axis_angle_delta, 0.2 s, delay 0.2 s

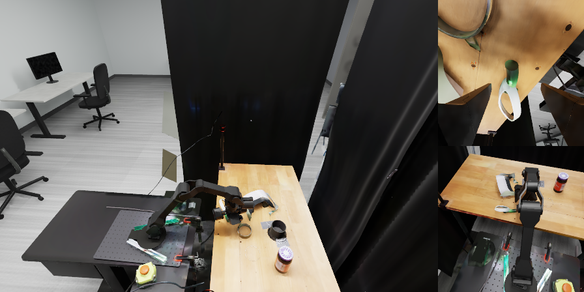R 388 147 70, -15 31 -94, -91 -41 1, 69. Camera 426 -616 1076, -10 82 -56, 99 12 0

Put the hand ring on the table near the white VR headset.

position: -0.3 -1.2 2.8; rotation: 0.09 -1.00 0.03 0.8; gripper: 8.6
